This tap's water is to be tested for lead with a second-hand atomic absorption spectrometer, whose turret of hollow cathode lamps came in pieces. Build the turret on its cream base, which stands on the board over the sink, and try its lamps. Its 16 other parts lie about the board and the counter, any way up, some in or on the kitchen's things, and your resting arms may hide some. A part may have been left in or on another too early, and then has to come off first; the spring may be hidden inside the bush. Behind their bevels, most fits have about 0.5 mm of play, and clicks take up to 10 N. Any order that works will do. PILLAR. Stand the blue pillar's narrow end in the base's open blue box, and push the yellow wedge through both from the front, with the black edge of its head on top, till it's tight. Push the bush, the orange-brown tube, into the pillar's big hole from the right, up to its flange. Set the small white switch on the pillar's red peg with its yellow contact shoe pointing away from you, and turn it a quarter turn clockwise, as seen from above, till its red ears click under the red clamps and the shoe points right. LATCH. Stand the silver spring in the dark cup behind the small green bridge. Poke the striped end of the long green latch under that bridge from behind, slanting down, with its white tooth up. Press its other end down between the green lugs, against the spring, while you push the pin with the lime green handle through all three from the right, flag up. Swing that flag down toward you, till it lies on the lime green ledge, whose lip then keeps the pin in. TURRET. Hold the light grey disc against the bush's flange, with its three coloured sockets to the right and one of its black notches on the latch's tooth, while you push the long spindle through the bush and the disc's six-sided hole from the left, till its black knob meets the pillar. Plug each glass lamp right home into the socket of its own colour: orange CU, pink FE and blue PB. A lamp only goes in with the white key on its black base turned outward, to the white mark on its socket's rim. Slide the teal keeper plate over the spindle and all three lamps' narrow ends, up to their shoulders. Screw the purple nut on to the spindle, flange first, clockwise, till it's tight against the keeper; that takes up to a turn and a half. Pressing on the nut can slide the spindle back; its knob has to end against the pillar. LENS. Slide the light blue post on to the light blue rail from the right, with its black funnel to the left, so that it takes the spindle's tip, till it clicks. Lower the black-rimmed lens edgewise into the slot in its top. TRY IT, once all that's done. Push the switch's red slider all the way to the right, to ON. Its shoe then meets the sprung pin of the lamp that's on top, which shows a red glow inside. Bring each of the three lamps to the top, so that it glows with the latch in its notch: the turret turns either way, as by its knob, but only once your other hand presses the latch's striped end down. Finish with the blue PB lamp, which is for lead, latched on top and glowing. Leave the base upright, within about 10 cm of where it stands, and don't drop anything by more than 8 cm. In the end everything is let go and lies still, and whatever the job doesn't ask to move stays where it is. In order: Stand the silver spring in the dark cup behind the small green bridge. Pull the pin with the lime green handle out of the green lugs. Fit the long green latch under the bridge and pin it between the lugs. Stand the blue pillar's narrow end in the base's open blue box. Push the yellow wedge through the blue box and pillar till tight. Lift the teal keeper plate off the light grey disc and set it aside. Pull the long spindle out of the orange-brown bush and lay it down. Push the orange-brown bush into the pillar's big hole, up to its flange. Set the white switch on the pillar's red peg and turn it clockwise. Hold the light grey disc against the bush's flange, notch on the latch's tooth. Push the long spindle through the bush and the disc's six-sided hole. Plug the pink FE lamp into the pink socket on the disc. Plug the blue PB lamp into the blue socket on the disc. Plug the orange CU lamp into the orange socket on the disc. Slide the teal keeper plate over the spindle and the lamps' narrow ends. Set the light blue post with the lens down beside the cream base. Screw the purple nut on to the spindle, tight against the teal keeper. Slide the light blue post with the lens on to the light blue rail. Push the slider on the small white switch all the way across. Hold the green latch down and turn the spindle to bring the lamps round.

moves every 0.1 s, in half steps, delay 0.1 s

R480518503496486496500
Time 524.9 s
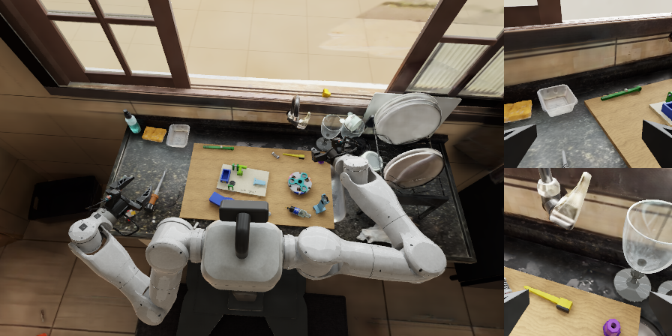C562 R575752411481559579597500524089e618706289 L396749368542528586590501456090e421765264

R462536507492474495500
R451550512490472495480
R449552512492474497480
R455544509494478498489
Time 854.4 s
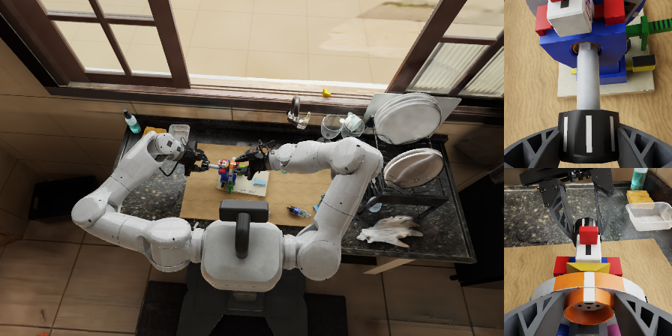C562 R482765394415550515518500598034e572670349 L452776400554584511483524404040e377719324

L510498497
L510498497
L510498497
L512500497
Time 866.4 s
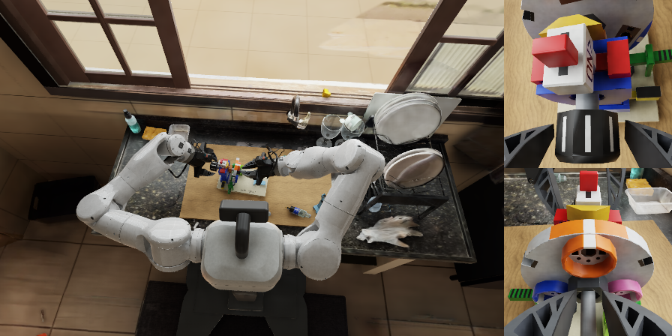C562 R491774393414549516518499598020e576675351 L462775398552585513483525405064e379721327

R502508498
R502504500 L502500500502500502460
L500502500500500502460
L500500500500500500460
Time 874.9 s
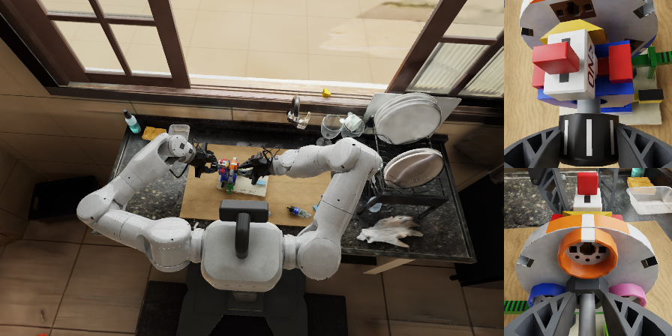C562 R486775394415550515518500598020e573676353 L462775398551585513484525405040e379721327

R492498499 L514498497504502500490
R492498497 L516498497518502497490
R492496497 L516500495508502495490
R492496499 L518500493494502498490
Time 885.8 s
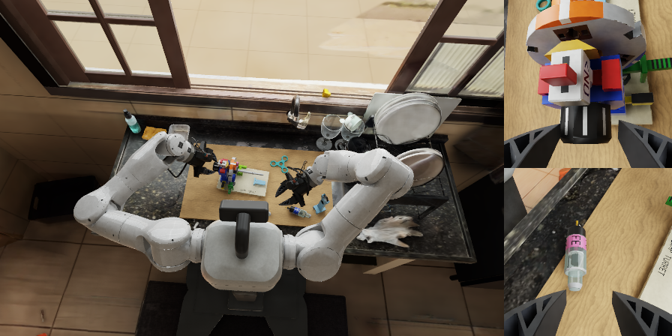C562 R529776360433570474463498593035e586664335 L462770396551585514483526405054e378719326

R507516491 L498490498
R506514494 L496492498
R506514496 L498492498
R508514493498500498500 L498492498
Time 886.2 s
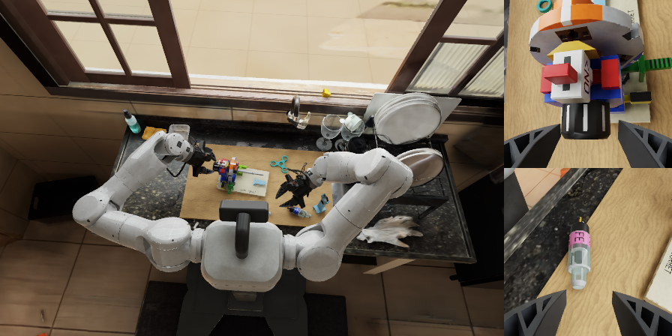C562 R529778359434570474462498592035e586665336 L461769396551585514483526405054e378718326

R508512493 L498492498
R506512496 L498492498
R506512498 L500492498
R506512496 L500492498
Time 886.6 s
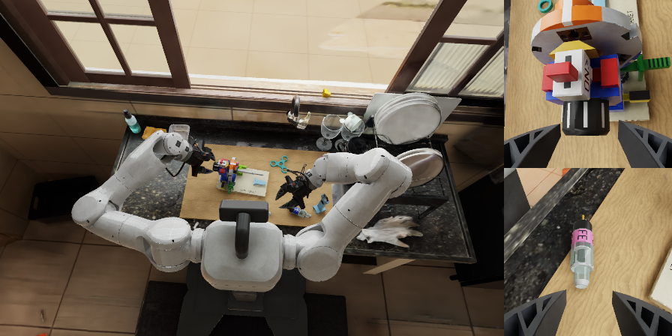C562 R529780358434570473461499592035e586666337 L460768396551585514483526405054e378718325

R508512495 L498492498
R508514495498500498500 L498492498
R506514496 L498492498
R506512496 L500494498
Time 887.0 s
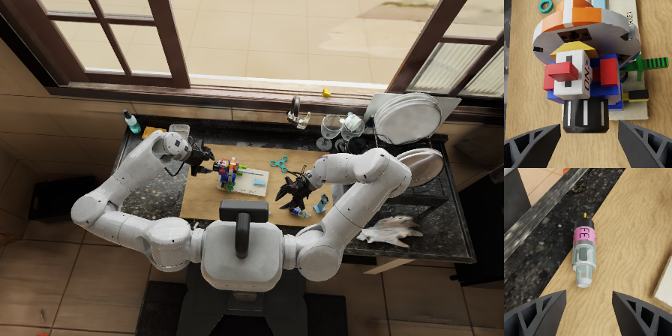C562 R529781358434570473461499592035e586666337 L460767396551585514483526405054e377717325

R508512495 L500494498
R508510495 L500494498
R506508498 L500496500
R506506498
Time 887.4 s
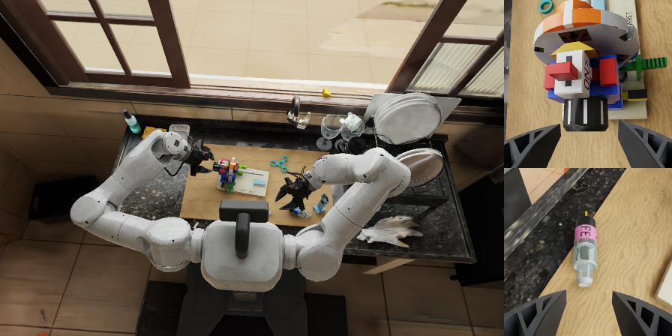C562 R529782357434570472461499592035e586667338 L460766396551585514483526405054e377717325

R508506497
R506506498
R504504498
hold
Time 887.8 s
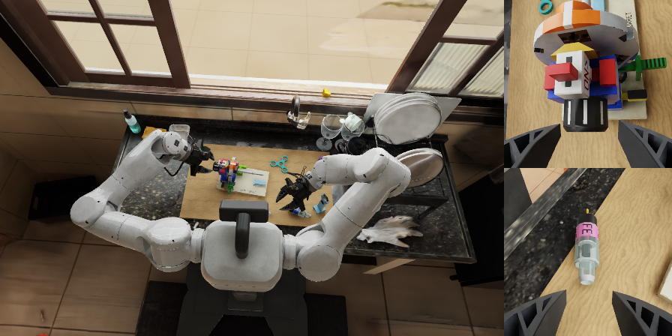C562 R530783357434570472461500592035e586668338 L460766396551585514483526405054e377717325

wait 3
R485518493
R471538486
R475526486
R479522487
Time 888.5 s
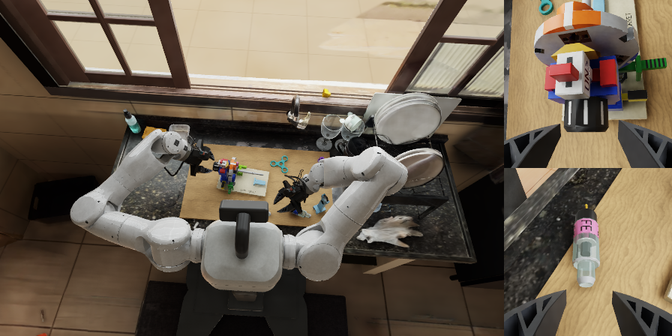C562 R527787356434570473462500592035e586670341 L460766396551585514483526405054e377717325

R477526490
R475526486
R483514491
R487512493
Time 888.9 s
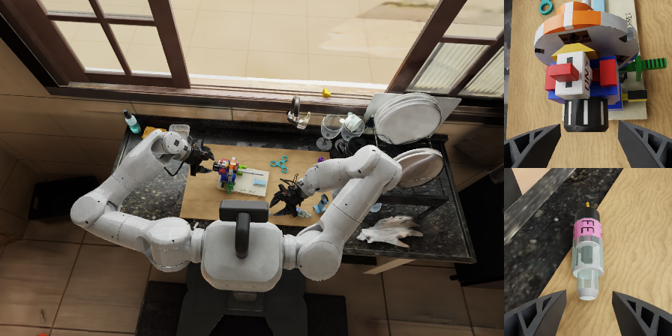C562 R523792354434570473462500592035e585673344 L460766396551585514483526405054e377717325

R485512493
R485512493
R492506495
R492506495
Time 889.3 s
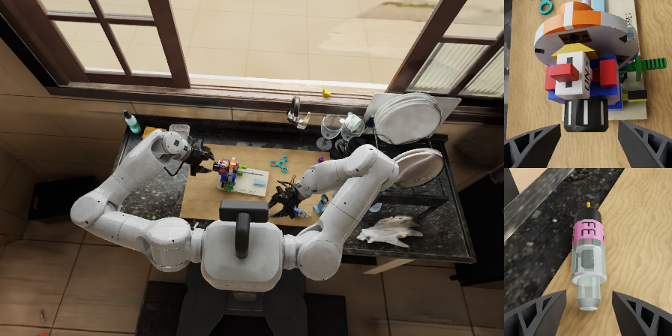C562 R521794353434570473462500592035e584675346 L460766396551585514483526405054e377717325

R490508497
R490508495
R490508495
R492506497
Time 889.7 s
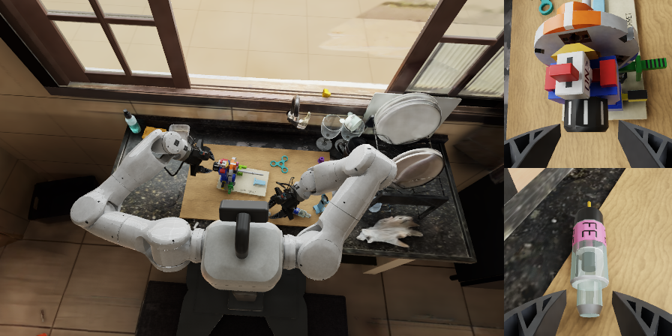C562 R519796352434570473462500592035e583676347 L460766396551585514483526405054e377717325

R494502496500498498465
R496500498500498498465
R496498498500498500480
R498498500500500500483
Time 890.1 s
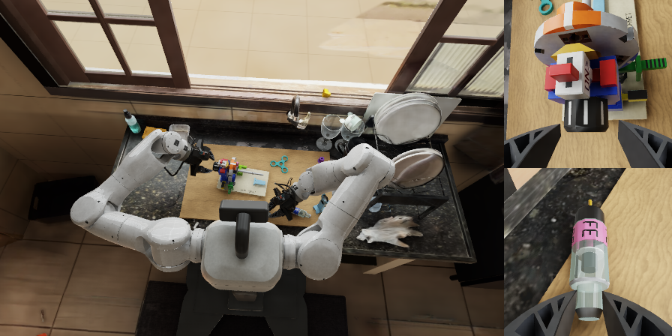C562 R519797352435571473461500592019e583676347 L460766396551585514483526405054e377717325

R498498500500500500483
R498498500500500500483
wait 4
R500482500
R500466500
R500458502
R502458500
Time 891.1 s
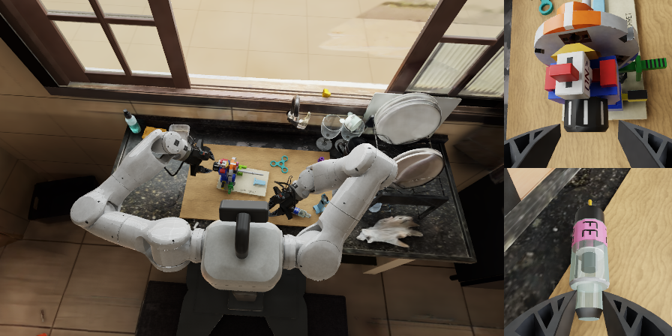C562 R518792352435571472461501592019e583673345 L460766396551585514483526405054e377717325

R500430506
R501402510
R499390518504510502490
R499390520506518504490
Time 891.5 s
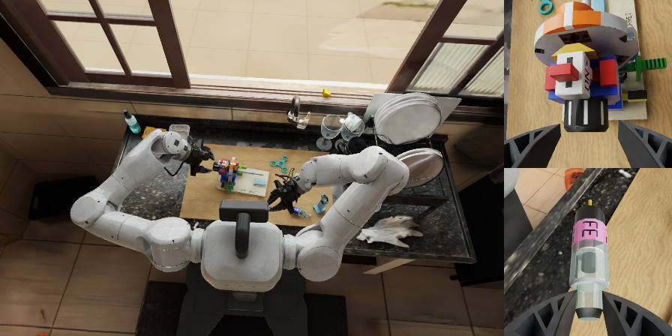C562 R518776353435571473462501593019e584662335 L460766396551585514483526405054e377717325

R500390522508524503490
R498392526508528503490e501446396
R498394530506530504490e495454398
R500396534506530504490
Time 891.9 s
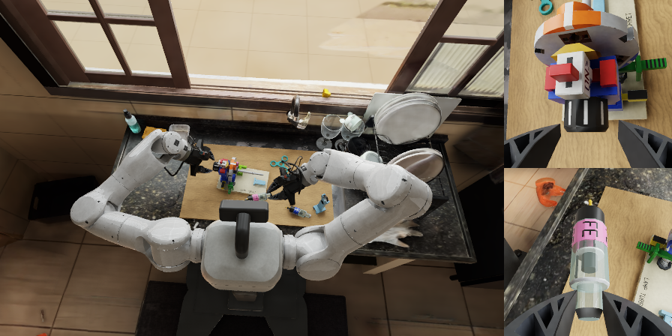C562 R517753358430570488480496598019e585651315 L460766396551585514483526405054e377717325

R499396542506532506490
R498400550504536506490
R498418562496536506490
R499434572490534507490
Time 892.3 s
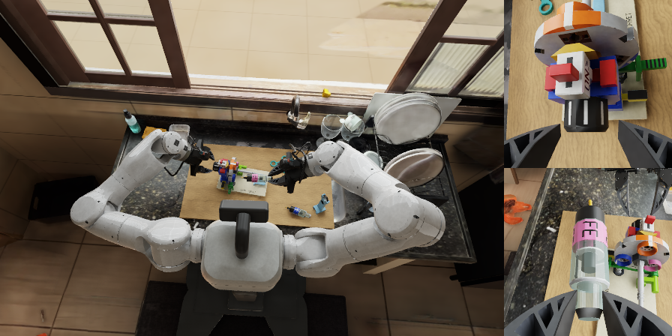C562 R516733366426567506504495600019e584646300 L460766396551585514483526405054e377717325

R497476574482524507490
R497514572476516508490
R500524550480510505490
R499536540482504503490
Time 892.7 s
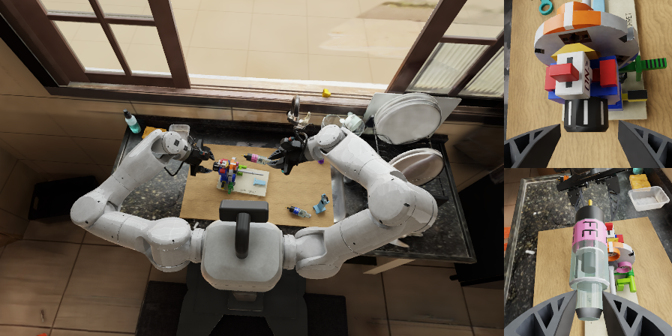C562 R516729380424565510520509598019e582647309 L460766396551585514483526405054e377717325

R497552536476500502490
R499564538474500502490
R498564534478498504490
R500568528478496502490
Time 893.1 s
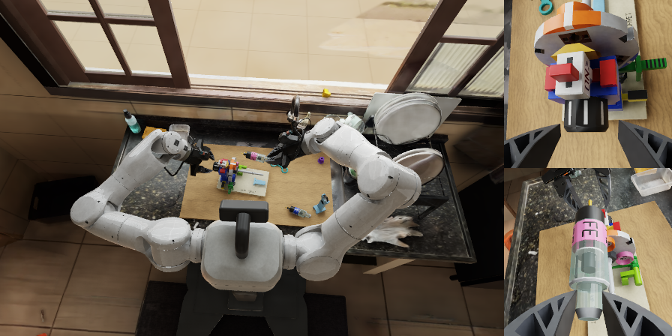C562 R515739387423564500520525595019e580652324 L460766396551585514483526405054e377717325

R500572526478496502490
R501544518488498501490
R501546514490498501490
R499558516486496501490
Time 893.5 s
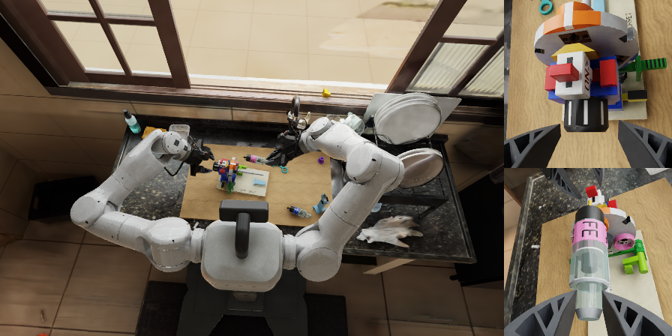C562 R515751391422562490517536592019e578660338 L460766396551585514483526405054e377717325

R501576516482496501490
R501546512490498501490
R501546510492498499490
R499554512492496501490
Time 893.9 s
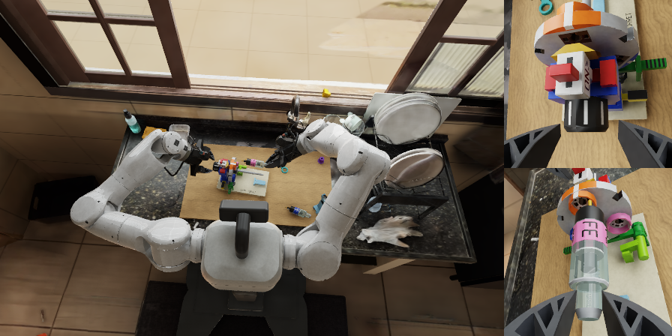C562 R515762393422561482515545588019e575670347 L460766396551585514483526405054e377717325

R501562508492498501490
R501550508494498500490
R497538508
R493530509
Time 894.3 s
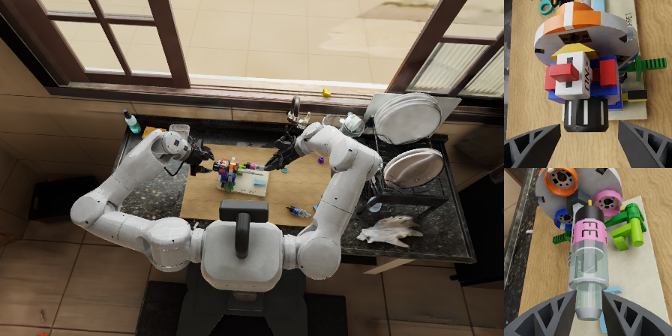C562 R515772394423559478513549586019e573678353 L460766396551585514483526405054e377717325

R492524507
R494522506
R496518504
R496516504
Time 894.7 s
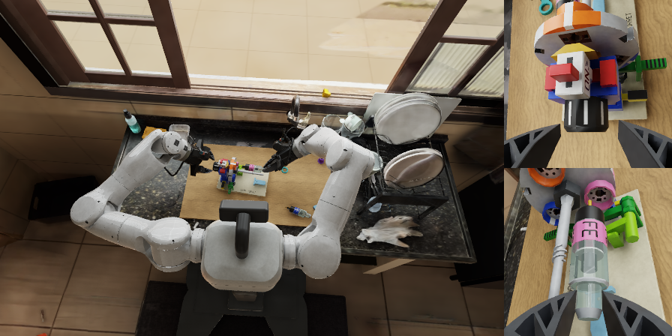C562 R513777395423559477513550586019e572682356 L460766396551585514483526405054e377717325

R496514504
R496514504
R496514506
R498510504
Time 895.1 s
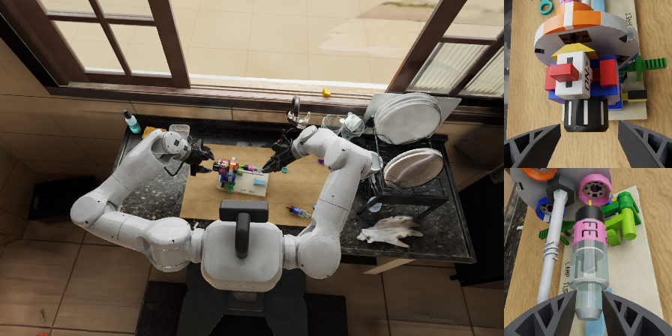C562 R513780395423559477513550586019e571683357 L460766396551585514483526405054e377717325

R500504504
hold
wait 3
R494502502500502498490
R486500505
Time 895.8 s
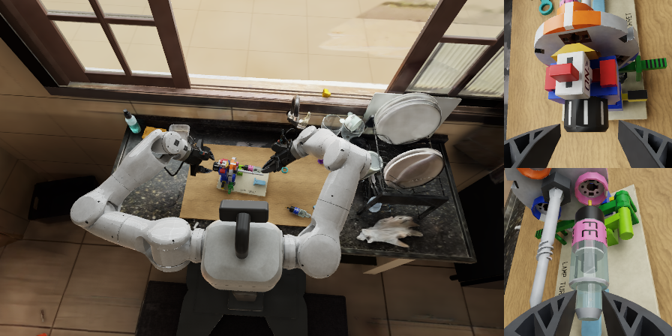C562 R512780396423560478513549586019e571684357 L460766396551585514483526405054e377717325

R482498503
R484498505502500498490
R482500505
R478498504
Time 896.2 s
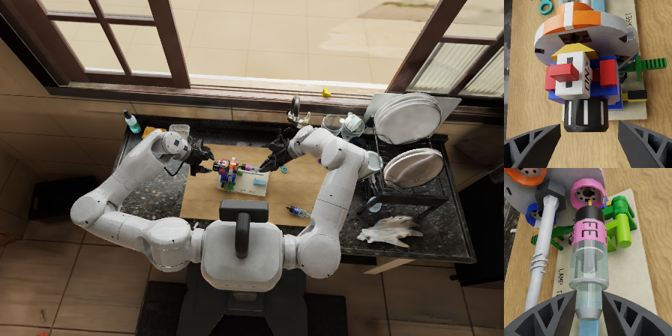C562 R509781397423561478514549586019e569684358 L460766396551585514483526405054e377717325

R478496504
R482498503
R488500503
R490500501
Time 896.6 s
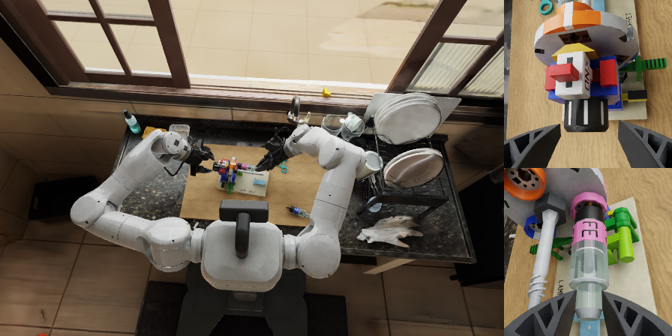C562 R506780397424561478514549586019e567684358 L460766396551585514483526405054e377717325

R486500503
R484500503
R486498503
R488498503
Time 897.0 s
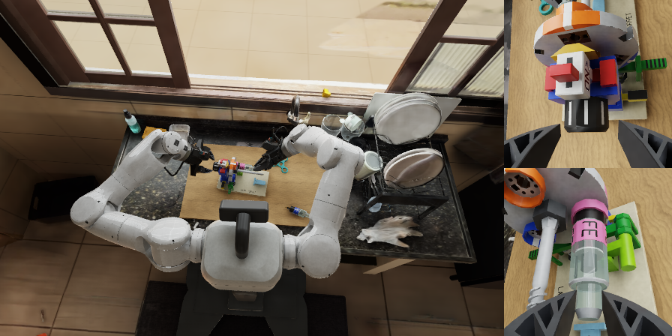C562 R503780398424561478514549586019e566684359 L460766396551585514483526405054e377717325

R492498503
R494498502
R494498502
R494498502
R494498502
R494498502
R494498502
R494498502
R494498502
R494498502
R494498502
R494498502
R494498502
R496500502
R498504502
R498504502500502500514
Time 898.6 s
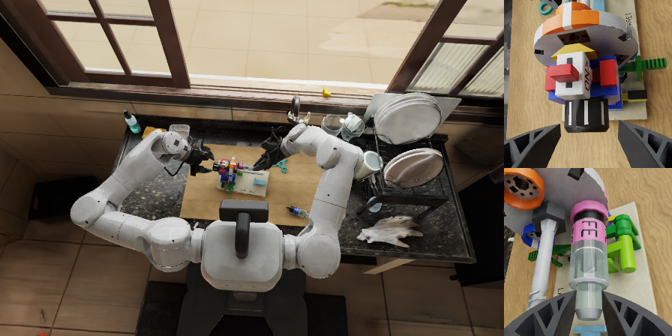C562 R503780398424561478514549586019e566684359 L460766396551585514483526405054e377717325

R498502502500502500511
R498500500500500500508
R502502498
R502502498
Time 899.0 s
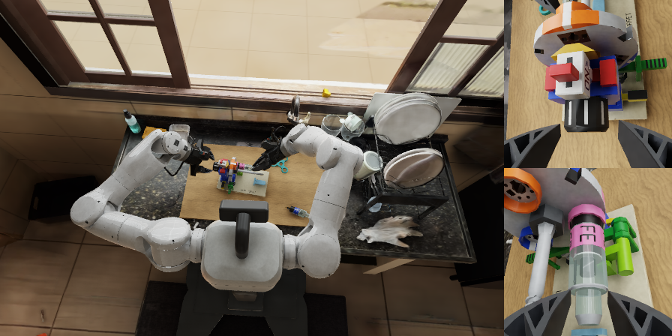C562 R502780398423561479515549586028e566684359 L460766396551585514483526405054e377717325

R502502498
R518488503
R537474507
R547466517
R545466517
R545466491506502500500
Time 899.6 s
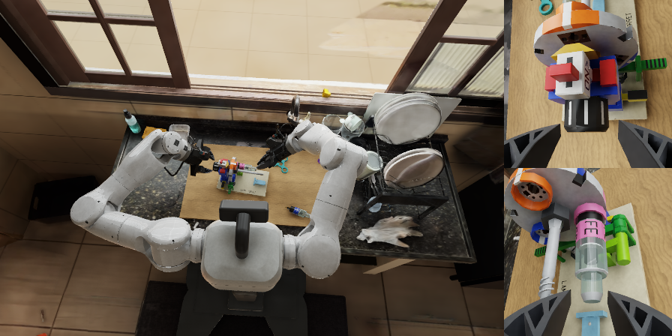C562 R508775399424561478514549586028e569681357 L460766396551585514483526405054e377717325

R548466466512504499500
R547468451510504499500
R544472449516504499500
R544474449522506500500
